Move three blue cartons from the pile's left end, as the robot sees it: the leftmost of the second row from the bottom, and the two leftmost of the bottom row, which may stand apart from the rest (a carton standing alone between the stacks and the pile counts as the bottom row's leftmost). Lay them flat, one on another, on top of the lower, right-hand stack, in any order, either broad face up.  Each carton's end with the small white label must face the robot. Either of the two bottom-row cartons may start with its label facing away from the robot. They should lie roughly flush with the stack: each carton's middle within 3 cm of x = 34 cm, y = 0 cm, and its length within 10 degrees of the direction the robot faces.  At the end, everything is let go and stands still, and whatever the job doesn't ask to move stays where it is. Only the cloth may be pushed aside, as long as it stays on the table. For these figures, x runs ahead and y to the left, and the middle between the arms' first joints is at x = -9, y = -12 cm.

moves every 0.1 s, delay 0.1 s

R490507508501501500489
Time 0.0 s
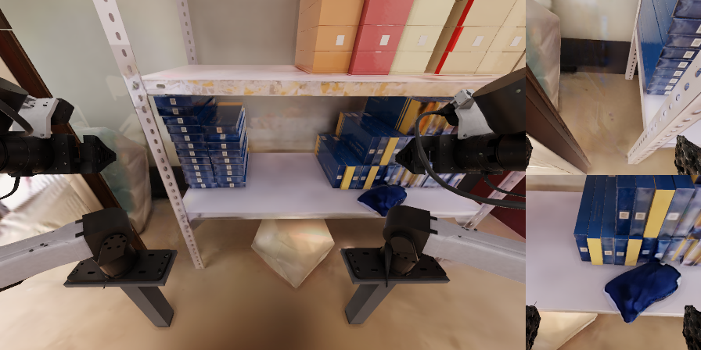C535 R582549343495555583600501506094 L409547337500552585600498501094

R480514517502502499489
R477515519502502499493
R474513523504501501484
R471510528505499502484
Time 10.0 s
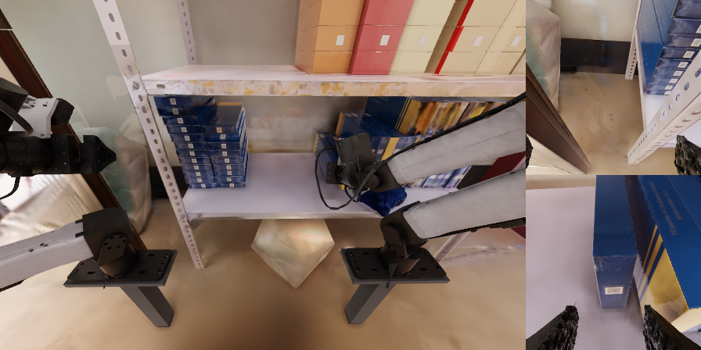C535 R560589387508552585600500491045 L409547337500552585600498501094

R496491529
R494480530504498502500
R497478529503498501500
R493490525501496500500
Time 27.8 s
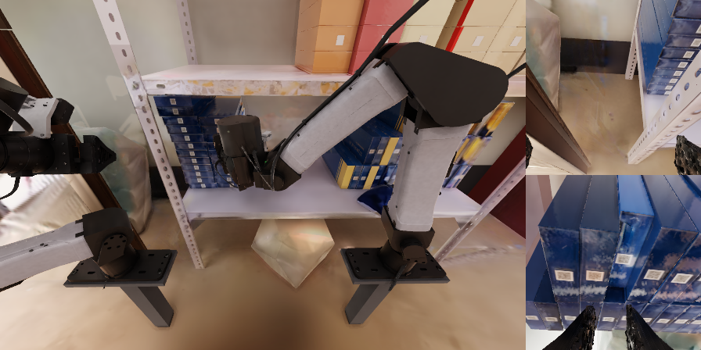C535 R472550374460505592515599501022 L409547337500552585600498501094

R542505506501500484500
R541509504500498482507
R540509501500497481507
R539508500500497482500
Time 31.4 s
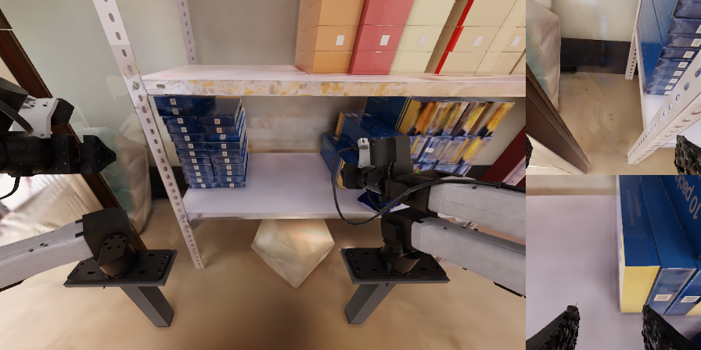C535 R566582377498546589600501502043 L409547337500552585600498501094

R500495502506499500500
R498493503507499501500
R498493503506499502500
R498493503506499502500
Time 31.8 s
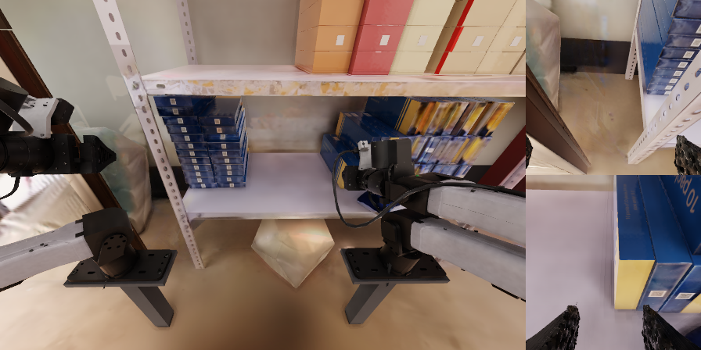C535 R567583377498547588600499503043 L409547337500552585600498501094

R498494503506499502500
R498494503505500502500
R498495502504500501500
R499496502503500501500
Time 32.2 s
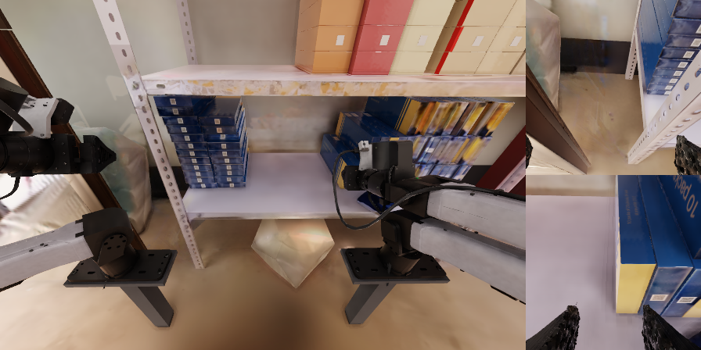C535 R567582377497544590600500503043 L409547337500552585600498501094

R500498501
hold
hold
hold
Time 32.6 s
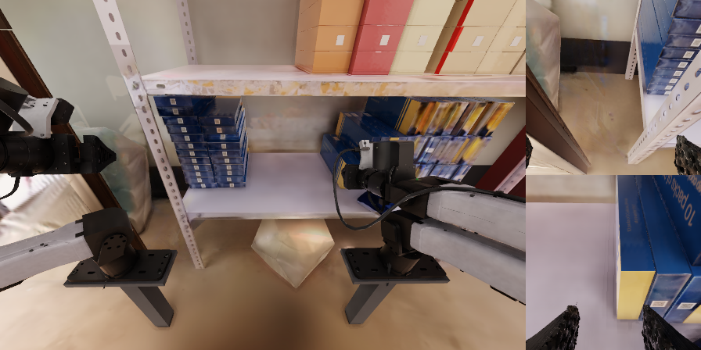C535 R567581378497541591600500503043 L409547337500552585600498501094

hold
R499510506496500500500
R499520512492501500500
R499529517489501500500
R498526520491501501500
R498509525498501503500
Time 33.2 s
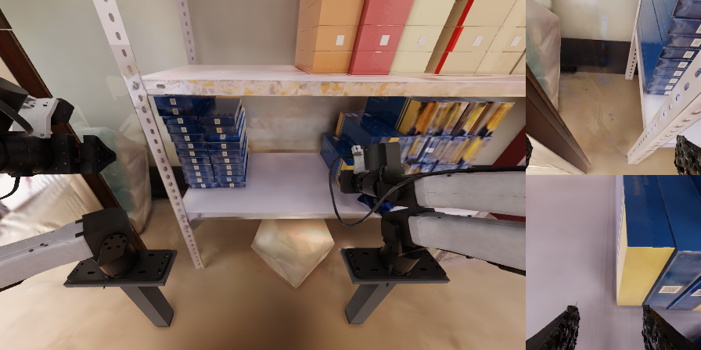C535 R567592379499554584600498503043 L409547337500552585600498501094

R496495529503501504500
R496483532507501504500
R496477535509500504500
R497480527508500503500
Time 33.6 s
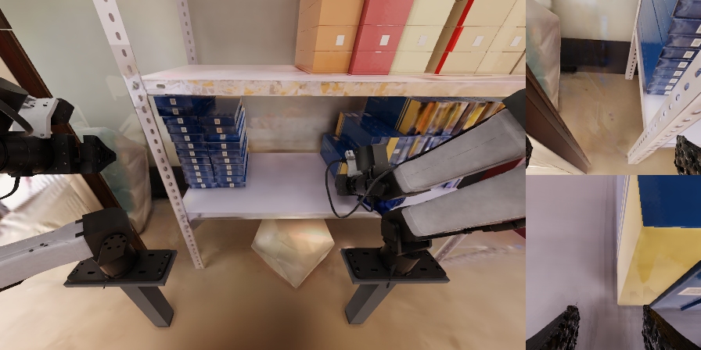C535 R567598384499560580600498503043 L409547337500552585600498501094

R498485518506500503500
R493485516505500502500
R489486517505500502500
R486486518504500502500
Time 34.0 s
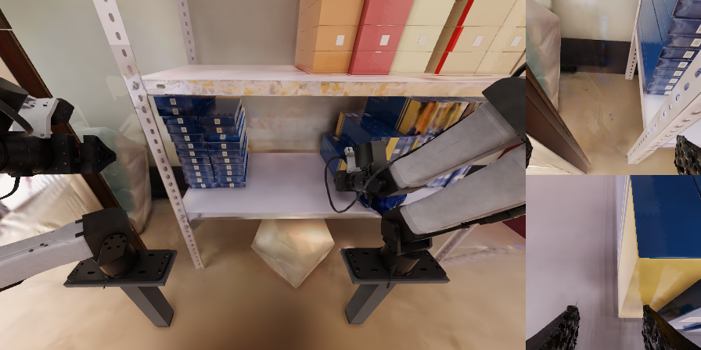C535 R566597387498558581600499503043 L409547337500552585600498501094

R485486518504501502500
R487486519505502501500
R488487519504503500500
R488487518504503500500
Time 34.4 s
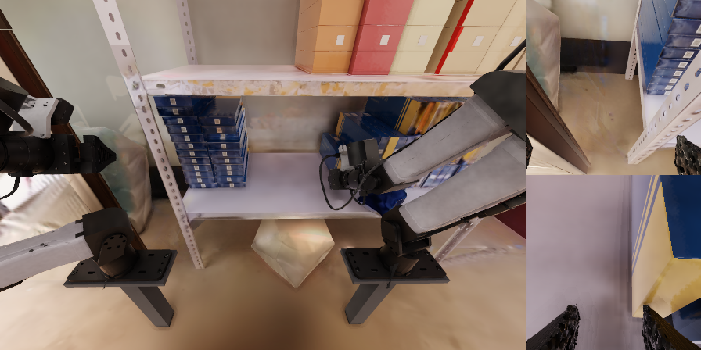C535 R561596389495558581600500505043 L409547337500552585600498501094

R488486518505504501500
R493488516505504501500
R498489514504504501500
R503487501503505500500
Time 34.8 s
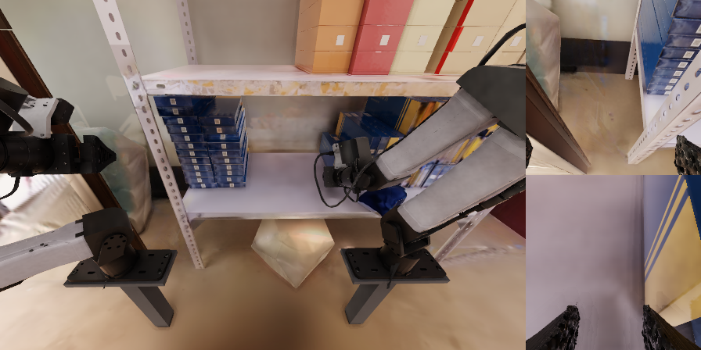C535 R557595391494557582600501506043 L409547337500552585600498501094

R504485491502504500500
R504487490502504499500
R508496484499505498500
R513509479494505497500
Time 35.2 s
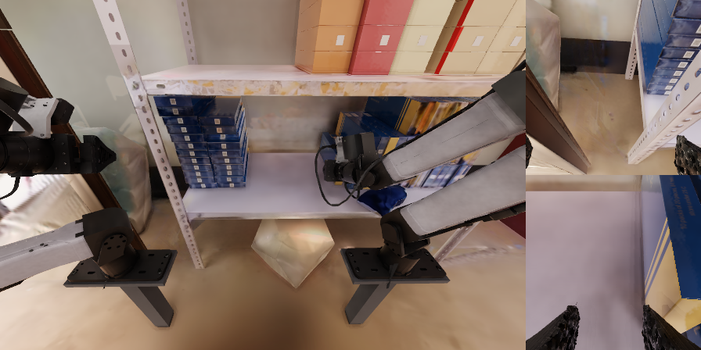C535 R556588391493550586600503506043 L409547337500552585600498501094

R514511477493505497500
R516508483494506497500
R517511488494507497500
R518514490493507496500
